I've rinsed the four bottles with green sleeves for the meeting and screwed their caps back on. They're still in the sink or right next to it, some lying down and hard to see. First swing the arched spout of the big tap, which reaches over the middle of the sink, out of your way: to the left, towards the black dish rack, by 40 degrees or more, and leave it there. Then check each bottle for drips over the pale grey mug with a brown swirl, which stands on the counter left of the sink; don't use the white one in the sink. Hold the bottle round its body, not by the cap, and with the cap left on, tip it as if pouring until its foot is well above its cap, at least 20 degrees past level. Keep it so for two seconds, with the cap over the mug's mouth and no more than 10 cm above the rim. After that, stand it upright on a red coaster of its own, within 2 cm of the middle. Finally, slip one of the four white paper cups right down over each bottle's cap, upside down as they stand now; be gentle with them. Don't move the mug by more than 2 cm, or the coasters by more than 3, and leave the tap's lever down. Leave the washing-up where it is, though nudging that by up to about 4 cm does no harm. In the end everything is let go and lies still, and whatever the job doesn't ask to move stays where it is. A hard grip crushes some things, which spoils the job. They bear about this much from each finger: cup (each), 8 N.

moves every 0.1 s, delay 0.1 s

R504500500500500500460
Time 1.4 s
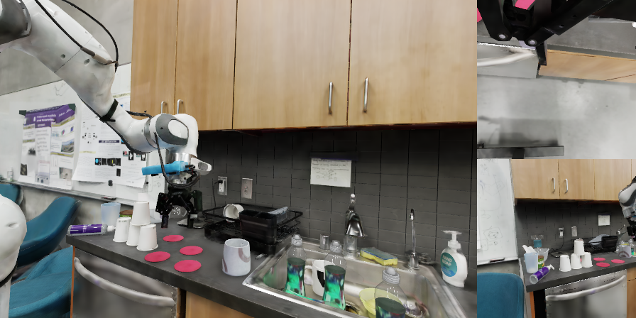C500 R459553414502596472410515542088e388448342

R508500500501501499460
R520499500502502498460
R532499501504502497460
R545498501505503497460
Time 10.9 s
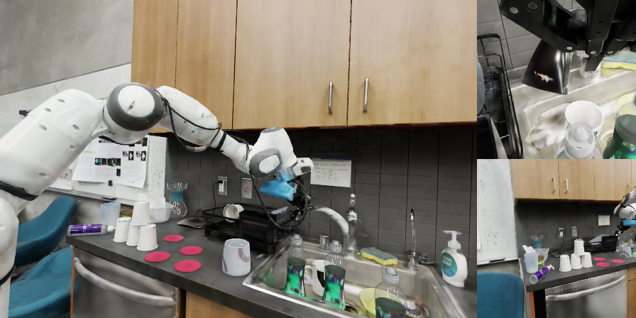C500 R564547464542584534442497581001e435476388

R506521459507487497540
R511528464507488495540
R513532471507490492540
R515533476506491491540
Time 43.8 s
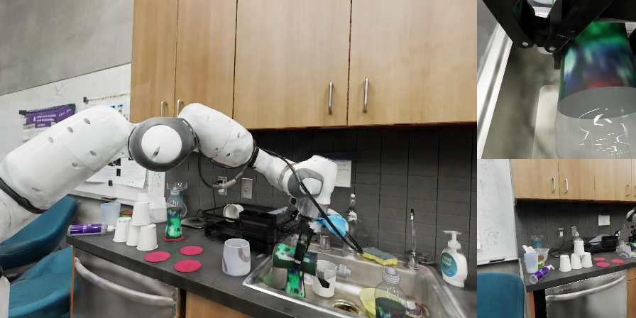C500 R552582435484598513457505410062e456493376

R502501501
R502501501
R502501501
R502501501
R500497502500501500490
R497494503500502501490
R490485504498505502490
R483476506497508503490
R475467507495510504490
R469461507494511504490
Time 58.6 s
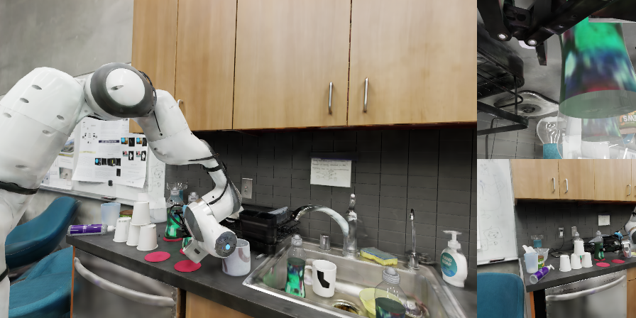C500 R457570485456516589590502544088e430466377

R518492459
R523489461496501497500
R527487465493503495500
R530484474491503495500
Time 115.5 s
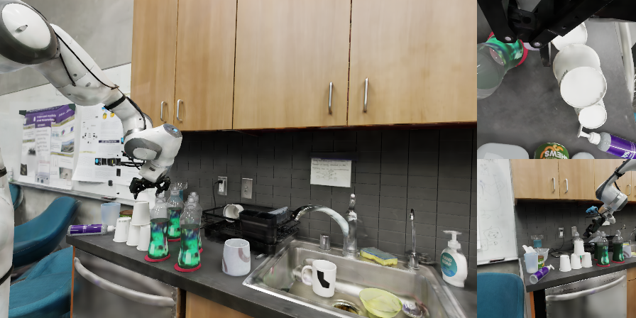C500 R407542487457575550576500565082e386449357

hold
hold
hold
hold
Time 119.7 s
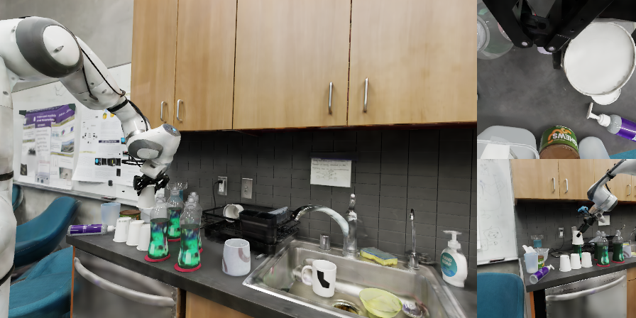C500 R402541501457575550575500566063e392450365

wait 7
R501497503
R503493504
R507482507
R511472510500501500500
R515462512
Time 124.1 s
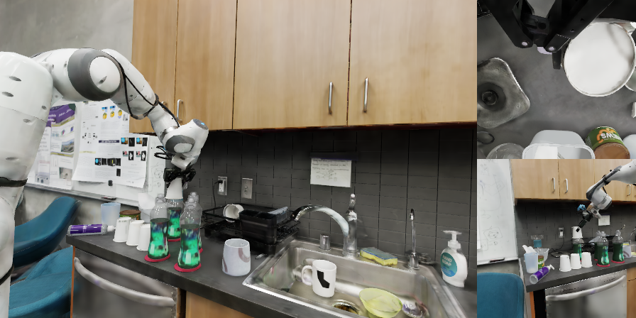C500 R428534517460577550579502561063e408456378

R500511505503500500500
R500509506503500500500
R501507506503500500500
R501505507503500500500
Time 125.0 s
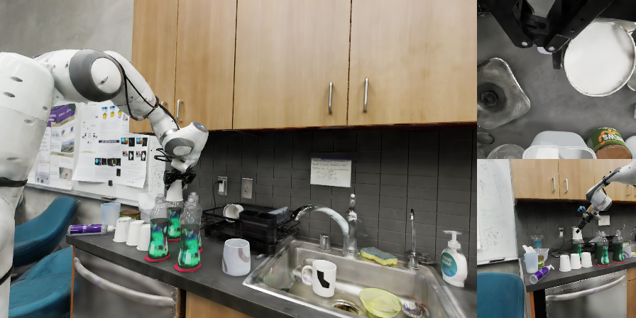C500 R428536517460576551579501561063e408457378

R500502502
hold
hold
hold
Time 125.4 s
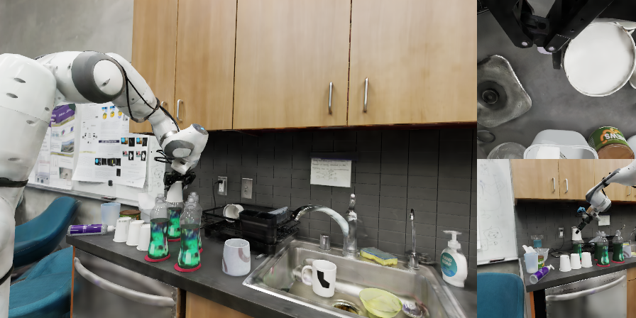C500 R428537518460576552579501561063e408457379

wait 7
R500498500500500500520
R500498499500500500520
R500499499500500500517
R500499499500500500508
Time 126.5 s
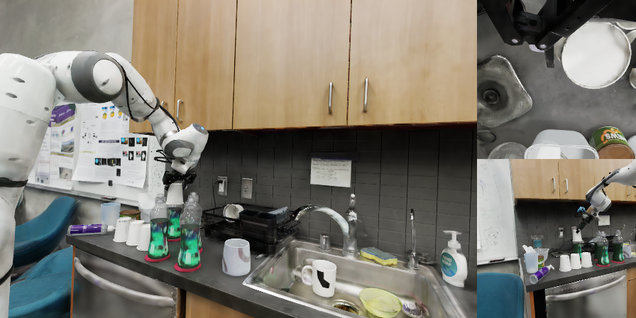C500 R428537518460576552579500561079e408457379

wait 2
R501498497
R502496496
R506487490
R510480484
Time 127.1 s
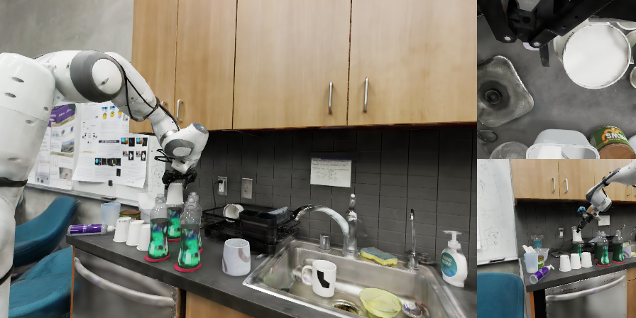C500 R429536518460575552580500560083e408457378

R513472478
R515468474
R513474468496500498500
R511482463492501496500
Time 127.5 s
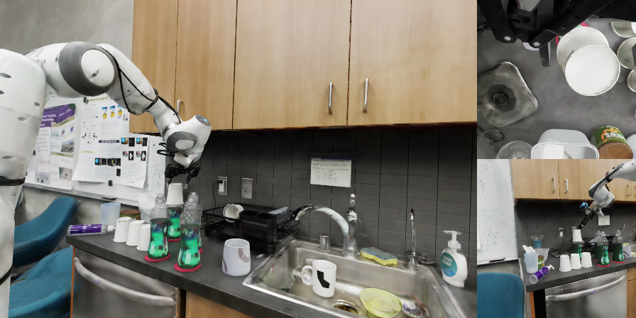C500 R433528514461576553580499560083e406455375

R502503462488502494500
R494520461485503492500
R488533463485503492500
R484539466485503492500
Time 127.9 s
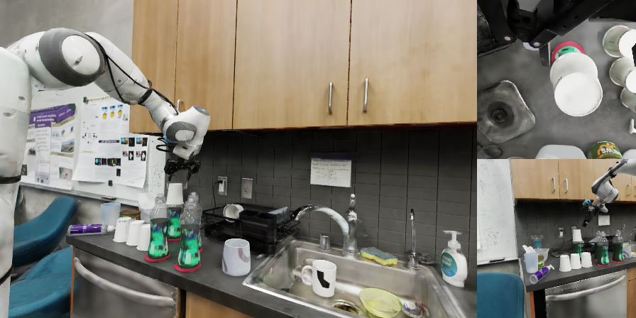C500 R434527505466581547581499559083e402452370

R482539469486503492500
R482538472487503491500
R481537475488502490500
R480536477489502490500
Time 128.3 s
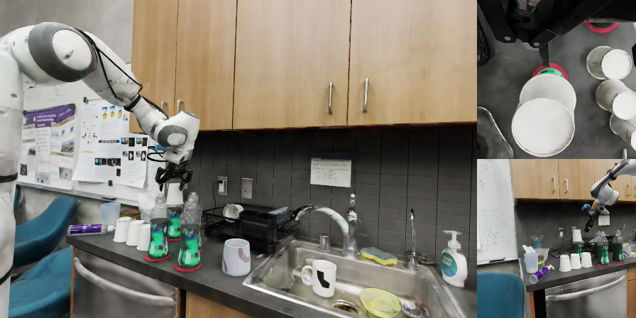C500 R429538496471589536581503559083e398451368

R479535479490502490500
R478535480490501490500
R486525486493501492500
R487523488494501493500
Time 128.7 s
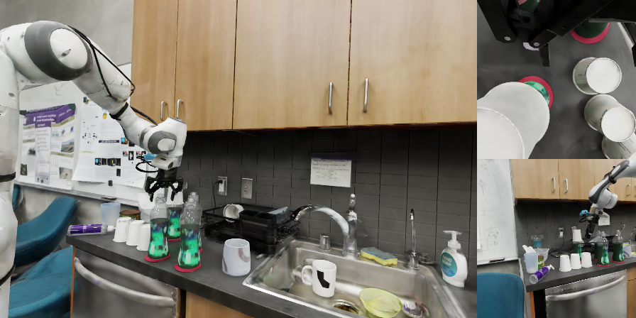C500 R421548491478594526581503559083e396451367

R490520490495501493500
R490520490495501493500
R492515493496501494500
R492513495497501494500
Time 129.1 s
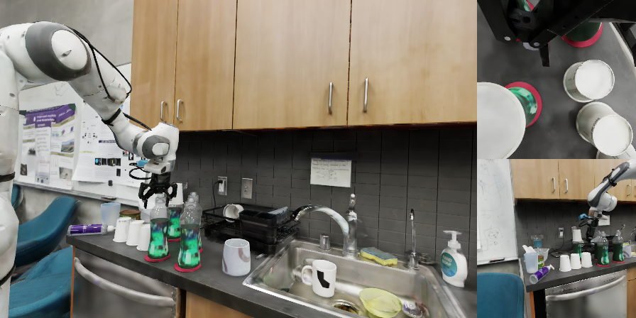C500 R417554487482596521581503559083e395451367

R494512496498501495500
R495511496498501495500
R495511496498501495500
R496510496498501495500
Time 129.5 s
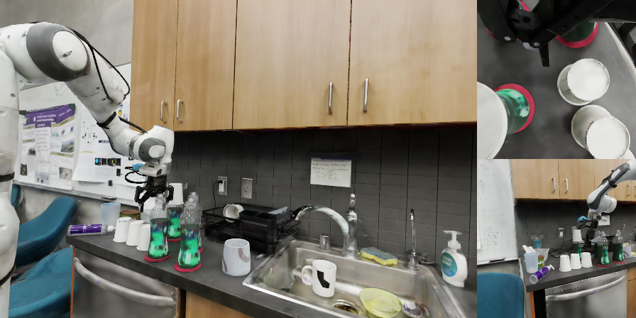C500 R415557486484597518581502559083e394451367

R495509497498501496500
R495509498498500496500
R496508498499500496500
R498506500499500496500
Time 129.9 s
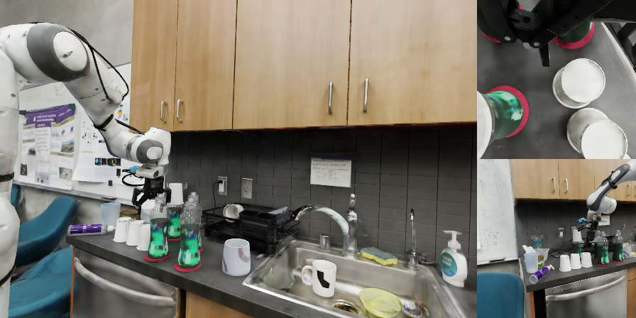C500 R413559484486598516581502559083e394451367

R499504501500501497500
R500502502500501497500
R501502502
R501502502
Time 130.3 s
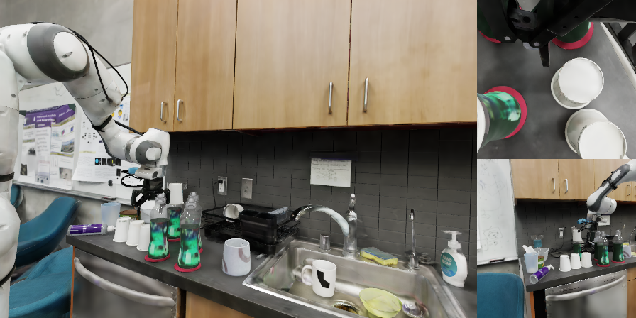C500 R413560484487598516581502559083e394451367

R501502502
R500502501
hold
hold
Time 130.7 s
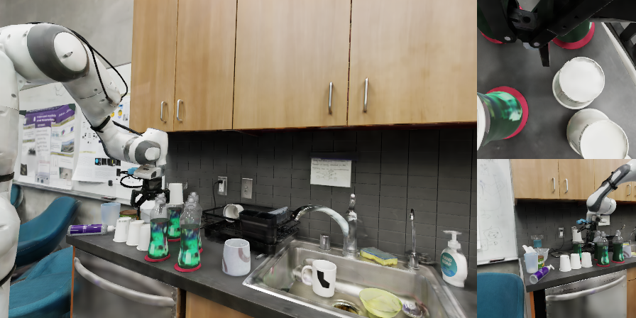C500 R413560484489598516581500559083e393451367

R502501500
R503500500
R502500500
hold
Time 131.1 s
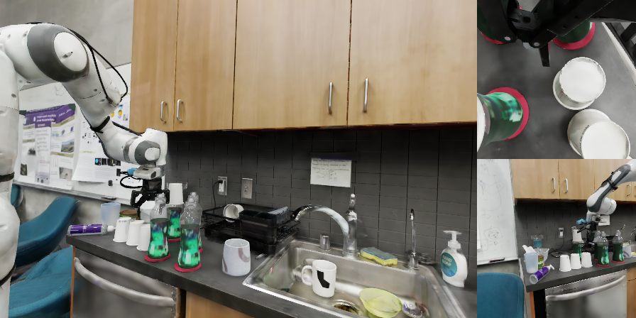C500 R413560484489598516581499558083e393451367

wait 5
R500503501
R499507502
R498517503
R497527504
R496536506
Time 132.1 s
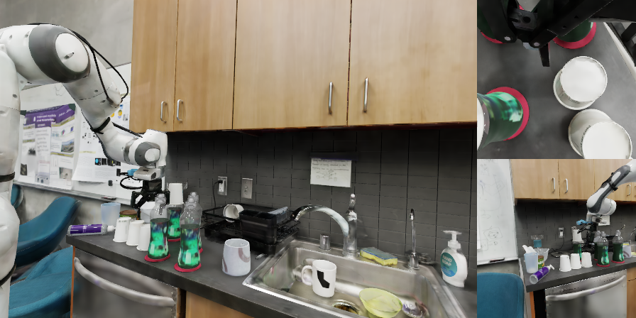C500 R413562485489598516581499558083e394451368

R495541507
R494539508
R494536508
R494528508
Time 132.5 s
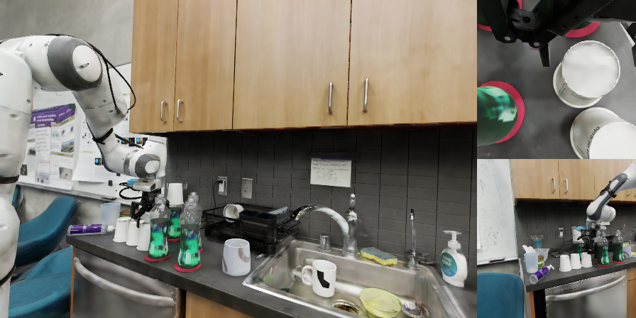C500 R412573486489598516581499559083e398453373

R494523507
R495517505
R496513505
R498508504500501500480
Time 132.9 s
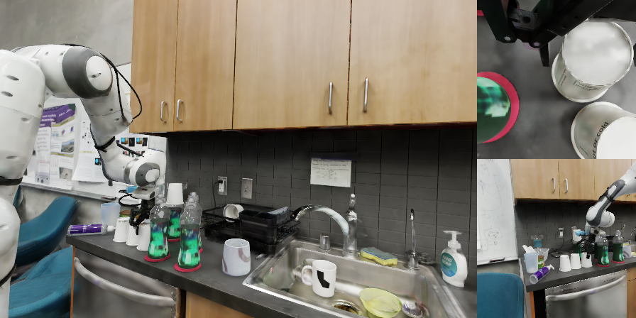C500 R411580487489598516581500559083e401455377

R499505503500501500480
R499503502500501500483
R499503502500501500493
R499503502
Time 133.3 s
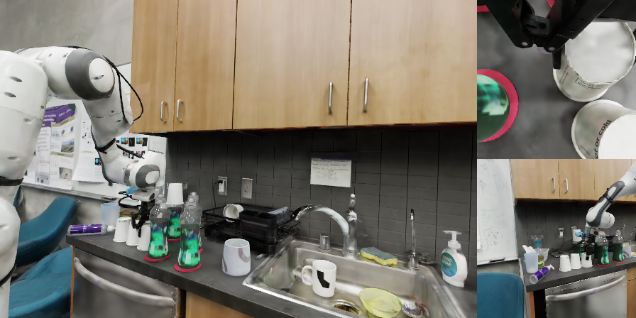C500 R411581487489598516581500559062e401455378

R499503502
R500500501
R501497501
R503487501
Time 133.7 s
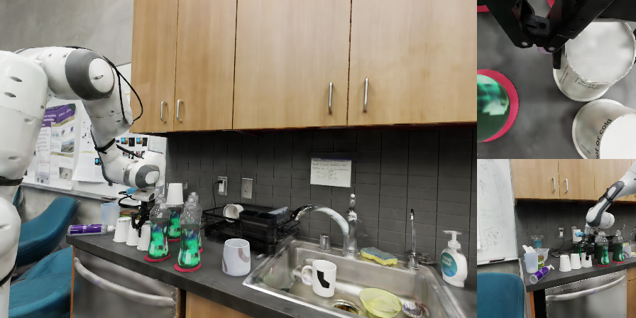C500 R411581488489598516581499558063e401455378

R505478502
R507464502
R508453499
R509444497
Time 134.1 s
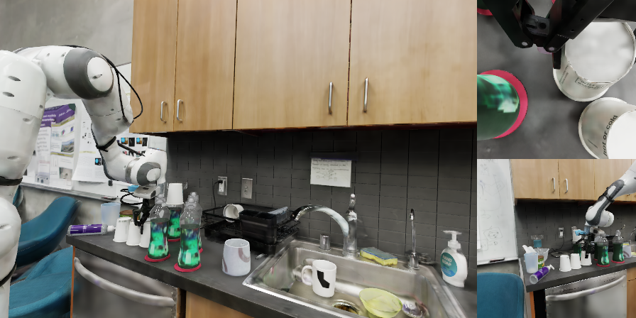C500 R413577489490598517582498558063e401455377

R509440496
R505455494
R502472493498498502500
R499487492498497502500
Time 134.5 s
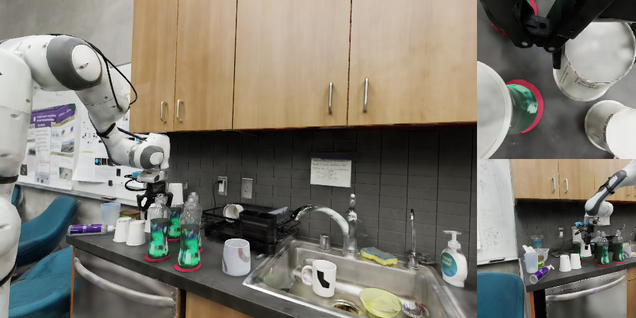C500 R416563491491598518582497557063e397453372

R498495493498497502500
R498496493498497502500
R498496493498498502500
R499495495499498502500
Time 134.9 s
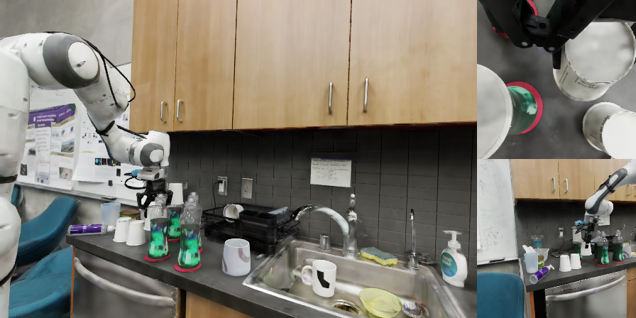C500 R415562490491598517582498557063e397452371

R500495497
R500495498
R499497499
hold
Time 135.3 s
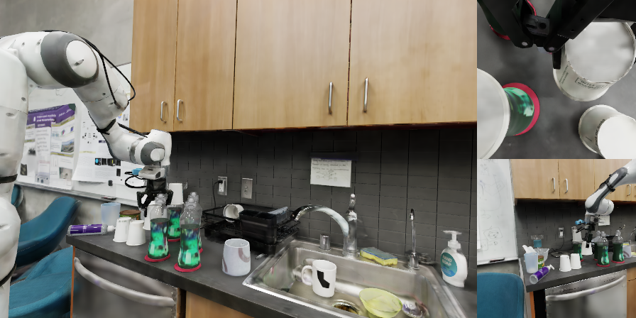C500 R416561489489598516581499559063e396452371

hold
hold
hold
hold
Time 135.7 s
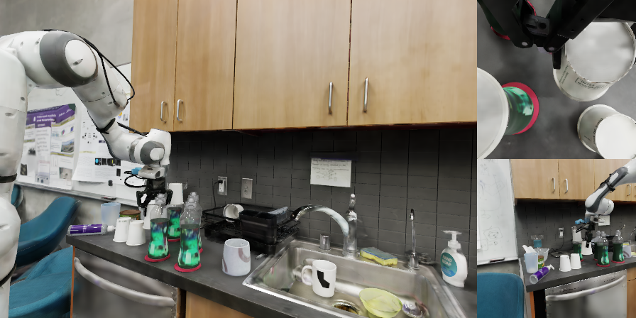C500 R415560489489598516581499559063e396452370

hold
R501497501
R502493501
R505482503
R509471504500499501500
R513461504
R516455504
R519454502501498501500
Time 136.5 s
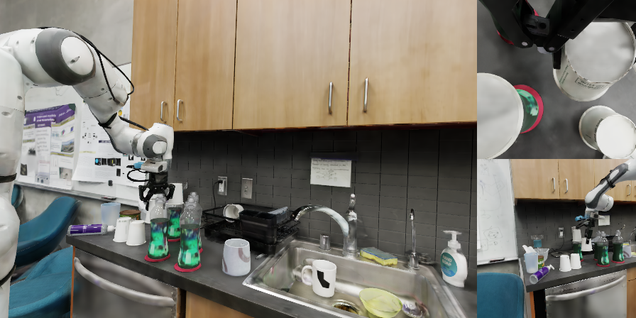C500 R417553489489598516581500559063e396451369

R521454501
R523456500
R524457499501498500500
R524458499
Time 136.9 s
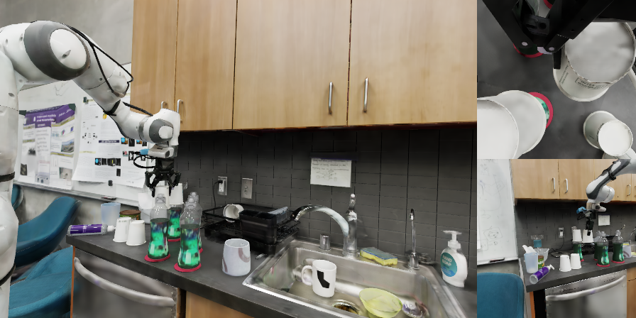C500 R423539489488598516580500560063e395451366

R525459498
R528460497501499499500
R530462497
R534466496
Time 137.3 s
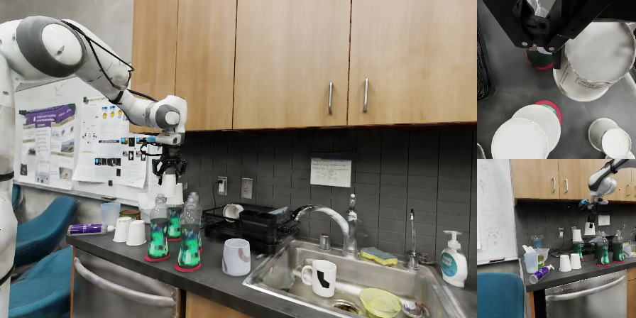C500 R430526488488598517579499561063e395450365

R537469496500498500500
R541473495
R544477496
R546484500
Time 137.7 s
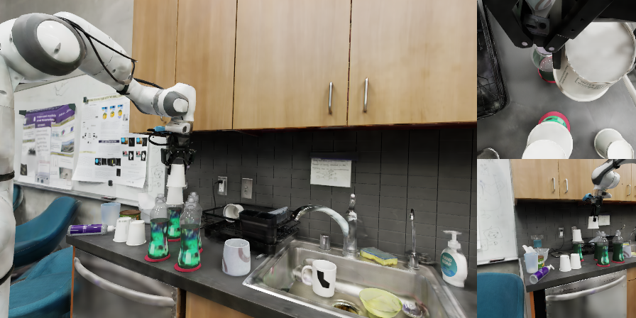C500 R440516485489598518578498562063e396450364

R547490503498498501500
R543500505
R539507505498498501500
R529515505
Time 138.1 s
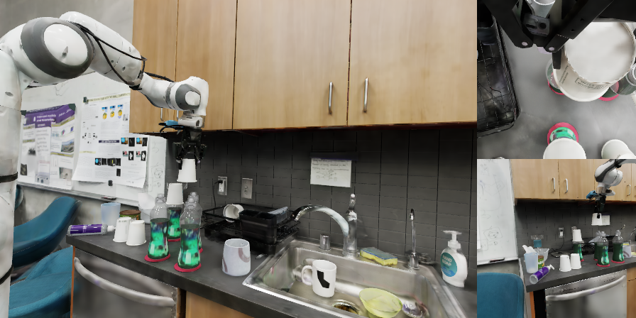C500 R451512483487598518577499563063e400451366

R521520505
R513521505
R510521505
R509522505
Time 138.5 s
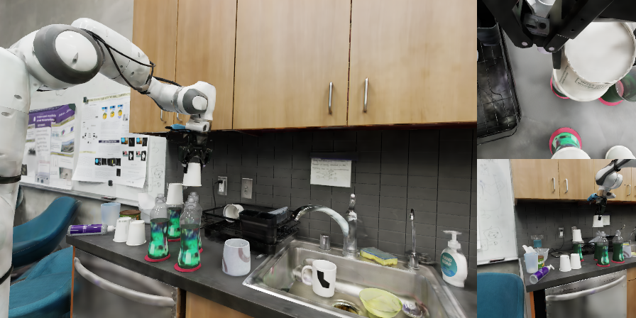C500 R455516483485598516577501564063e404452369

R509524504
R509525505500500497500
R509526505500500497500
R509526505500500497500
